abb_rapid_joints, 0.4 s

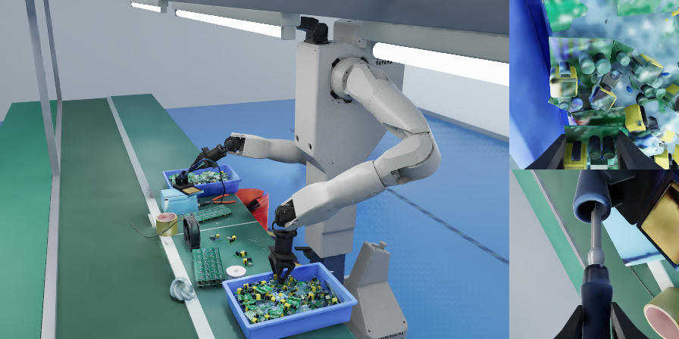R joints 14 -2 -3 119 -98 35 -43, 512 -320 221, 74 -37 -55, -37 47 -80, 20. L joints 18 74 -57 -104 -81 -43 38, 416 435 83, 15 11 -98, 9 99 12, 36. Camera 960 1699 960, -32 -88 -34, -94 34 0
T_ROB_R: MoveAbsJ [14.2,-1.8,-2.6,118.7,-98.2,34.9,-43.1], vmax, fine, tool0;
T_ROB_R: g_MoveTo 20.2;
T_ROB_L: MoveAbsJ [18.5,73.9,-57.1,-103.7,-81.3,-43.3,37.8], vmax, fine, tool0;
T_ROB_L: g_MoveTo 35.6;

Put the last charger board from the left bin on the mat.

T_ROB_R: MoveAbsJ [13.8,-2.2,-3.7,117.3,-99.2,34.6,-42.0], vmax, fine, tool0;
T_ROB_R: g_MoveTo 0.0;
T_ROB_L: MoveAbsJ [19.2,73.9,-57.5,-103.7,-81.1,-42.9,37.0], vmax, fine, tool0;
T_ROB_L: g_MoveTo 0.1;
